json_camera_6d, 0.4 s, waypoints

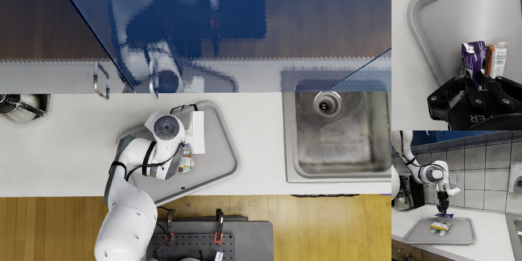R -73 38 1330, 1 13 99, 5 99 -13, 20. Camera 1414, 1 -12 -99
{"arm": {"position": [-0.073, 0.038, 1.330], "rotation": [0.999, -0.051, -0.008, 0.050, 0.990, -0.129], "gripper": 0.020}}

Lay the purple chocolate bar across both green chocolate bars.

{"arm": {"position": [-0.068, 0.057, 1.361], "rotation": [1.000, -0.008, 0.006, 0.009, 0.992, -0.129], "gripper": 0.000}}
